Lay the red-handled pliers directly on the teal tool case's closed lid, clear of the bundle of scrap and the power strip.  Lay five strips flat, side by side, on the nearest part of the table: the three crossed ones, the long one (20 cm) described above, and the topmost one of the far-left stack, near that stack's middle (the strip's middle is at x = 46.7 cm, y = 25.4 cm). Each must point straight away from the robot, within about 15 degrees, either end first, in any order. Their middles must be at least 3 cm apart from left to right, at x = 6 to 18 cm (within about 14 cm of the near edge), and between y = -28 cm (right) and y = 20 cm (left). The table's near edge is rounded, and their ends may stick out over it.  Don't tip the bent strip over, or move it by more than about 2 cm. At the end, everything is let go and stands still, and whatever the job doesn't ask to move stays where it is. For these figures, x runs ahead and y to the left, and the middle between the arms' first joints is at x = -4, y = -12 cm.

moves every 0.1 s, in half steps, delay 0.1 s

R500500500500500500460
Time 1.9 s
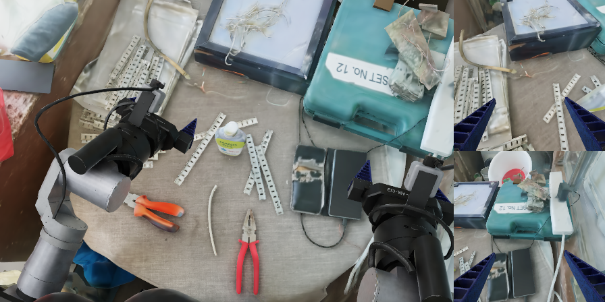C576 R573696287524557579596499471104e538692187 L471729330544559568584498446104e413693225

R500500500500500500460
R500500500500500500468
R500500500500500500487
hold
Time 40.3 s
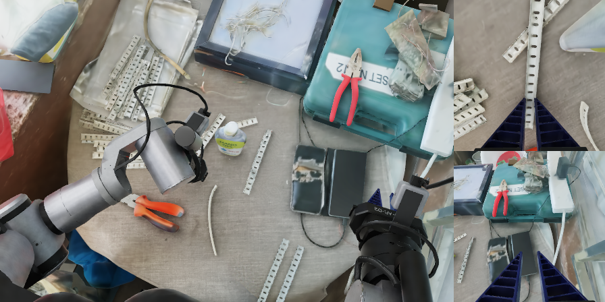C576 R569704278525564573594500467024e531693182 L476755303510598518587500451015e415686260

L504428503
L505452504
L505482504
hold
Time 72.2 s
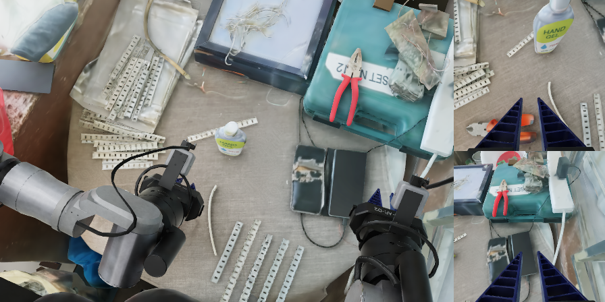C576 R569704278525564573594500467024e531693182 L477732290524583550590500457024e402666280

L496500500
hold
Le503494505
Le504494507
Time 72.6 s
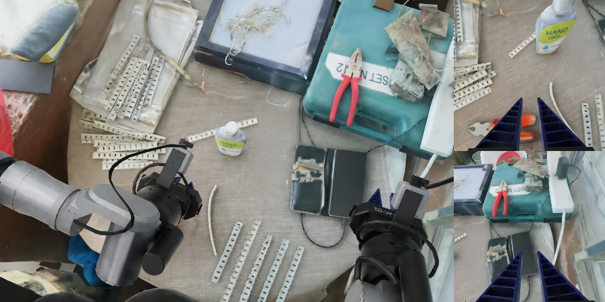C576 R569704278525564573594500467024e531693182 L477732290524583550591499458024e401665280

hold
hold
hold
hold
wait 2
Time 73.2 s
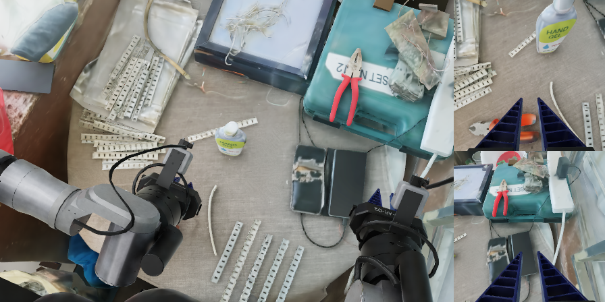C576 R569704278525564573594500467024e531693182 L477732290524583550590500457024e401664281

hold
hold
hold
hold
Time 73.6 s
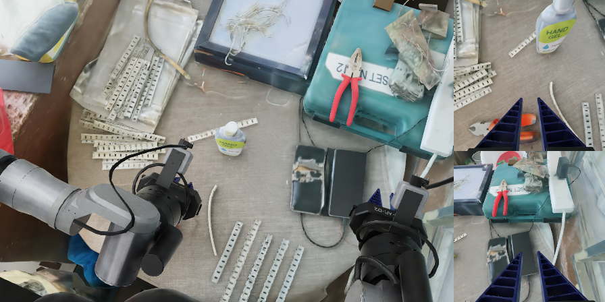C576 R569704278525564573594500467024e531693182 L477732290524583550590500457024e401664281

hold
hold
hold
hold
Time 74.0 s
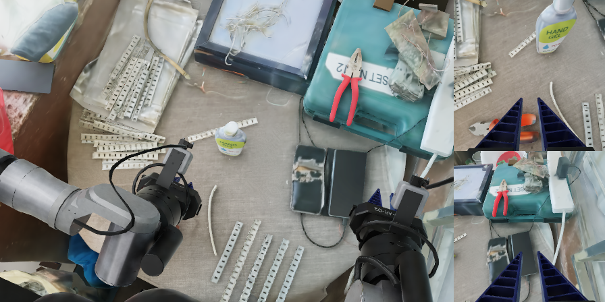C576 R569704278525564573594500467024e531693182 L477732290524583550590500457024e401664281

done
